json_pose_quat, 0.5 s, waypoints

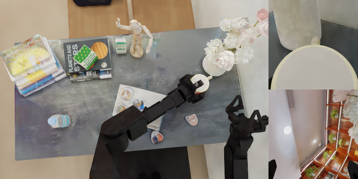R 333 -339 295, 79 4 61, 60 6 -79, 99. L 461 -258 66, 40 -81 -42, -90 -44 0, 88. Camera 315 70 1002, 16 -2 -99, -10 -100 0
{"right": {"position": [0.333, -0.339, 0.295], "rotation": [0.659, -0.318, 0.309, -0.607], "gripper": 0.099}, "left": {"position": [0.461, -0.258, 0.066], "rotation": [0.285, 0.717, -0.445, 0.455], "gripper": 0.088}}

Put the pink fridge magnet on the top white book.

{"right": {"rotation": [0.660, -0.318, 0.308, -0.607], "gripper": 0.100}, "left": {"position": [0.437, -0.220, 0.090], "rotation": [0.284, 0.717, -0.446, 0.454], "gripper": 0.100}}
